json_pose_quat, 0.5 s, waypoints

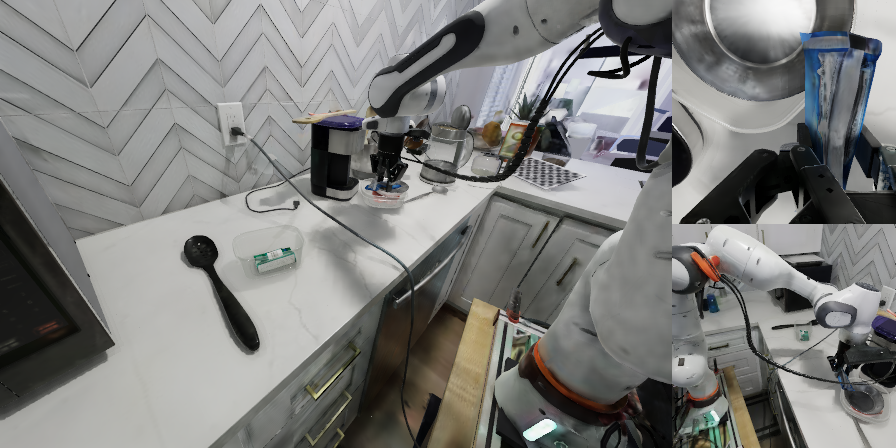R 501 -267 99, -3 0 -100, -95 31 3, 36. Camera 209 431 408, 47 -70 -53, -81 -59 6
{"arm": {"position": [0.501, -0.267, 0.099], "rotation": [0.013, 0.585, -0.811, -0.008], "gripper": 0.036}}

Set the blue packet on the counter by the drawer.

{"arm": {"position": [0.477, -0.213, 0.028], "rotation": [0.050, 0.360, -0.932, 0.021], "gripper": 0.000}}
